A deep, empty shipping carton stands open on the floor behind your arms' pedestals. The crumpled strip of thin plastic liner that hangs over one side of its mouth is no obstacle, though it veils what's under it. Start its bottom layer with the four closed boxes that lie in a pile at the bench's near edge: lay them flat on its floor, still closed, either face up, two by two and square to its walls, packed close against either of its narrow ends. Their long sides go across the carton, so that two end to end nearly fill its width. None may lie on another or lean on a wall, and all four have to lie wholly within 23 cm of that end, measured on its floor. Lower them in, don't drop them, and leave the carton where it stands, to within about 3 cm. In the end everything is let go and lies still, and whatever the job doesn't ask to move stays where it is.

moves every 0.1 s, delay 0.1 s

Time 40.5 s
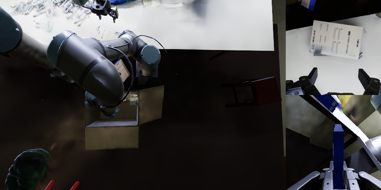C585 R472737299560533573570435472020 L456701381498599487402500519087

R503537448506533518490
R500532450506531515490
R497528454506529512490
R495522460505525509490
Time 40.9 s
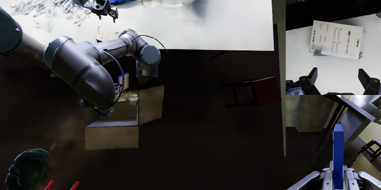C585 R473749282575544550566452442020 L456701381498599487402500519087

R494517467504521507490
R494512476503515504490
R496507485502510502490
R498503494501504501490
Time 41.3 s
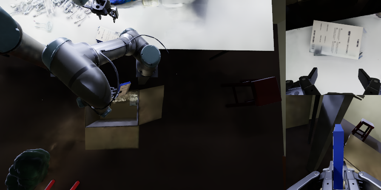C585 R472756268582549529551462423020 L456701381498599487402500519087

hold
hold
hold
hold
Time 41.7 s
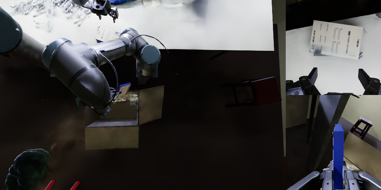C585 R471757267582550528549463421020 L456701381498599487402500519087

R498504496499500500490
R494518486496499501490
R488538470493497503490
R484558455490495504490
R483576443487494505490
R486591435484493505490
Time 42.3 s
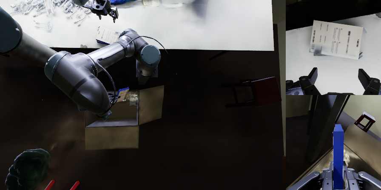C585 R467771255579556526554457427020 L456701381498599487402500519087

R492604431482492506490
R499614431480490506490
R508620435479489506490
R518621441478489505490
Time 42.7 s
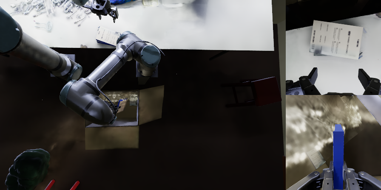C585 R464804233573565520563448442020 L456701381498599487402500519087

R528618451478489505490
R535613463478489504490
R539603475480488504490
R540591486482489503490
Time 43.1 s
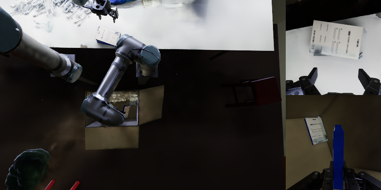C585 R474852212566575509574439472020 L456701381498599487402500519087

R539576494484490502490
R534561501486492501490
R527544504489494501490
R517527505494496501490
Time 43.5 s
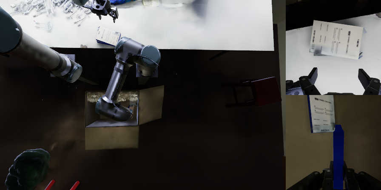C585 R487879210563577501577437493020 L456701381498599487402500519087

R508512503498498500490
R503504501
R501501501
R501501502
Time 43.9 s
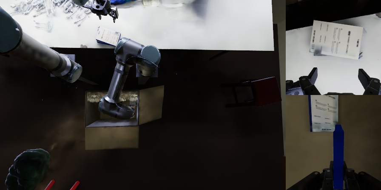C585 R490883210563578500578437498020 L456701381498599487402500519087

R501501502
hold
hold
hold
hold
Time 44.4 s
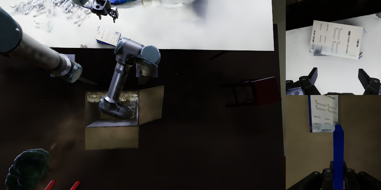C585 R490884211563578500578437498020 L456701381498599487402500519087

hold
R502503499499500499490 L502505502504502499500
R503507498499500498490 L505511504509504498500
R504509497 L506513504511505497500
R504509498500500497490 L506513504511505497500
R505509498500501497490 L506513504511505497500
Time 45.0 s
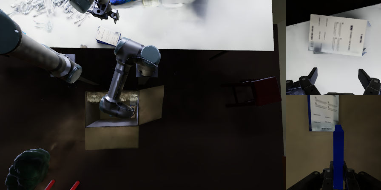C585 R491886210565576499576435498020 L458705382500600497403500523087

R505509498500500497490 L506513504511505497500
R504511499 L505513504511504497500
R504512500 L505514504512504497500
R504512500 L505513503512504497500
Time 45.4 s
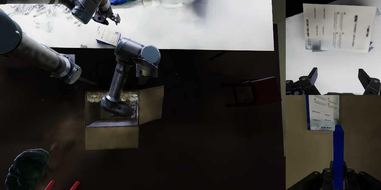C585 R493890209567574499574433498020 L460709384504599511404500528087

R503506500500501500532 L504514501507503499500
R501502500500501500532 L501515500
R500500500500500500532 L500515500
R500500500500500500522 L500515500
